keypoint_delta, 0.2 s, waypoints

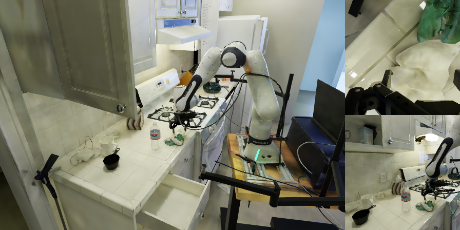R 50 762 1292, 0 100 0, -94 0 -35, 89. Camera 780, 0 43 90, 100 0 0

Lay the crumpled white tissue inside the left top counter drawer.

R502501500499499499499500499
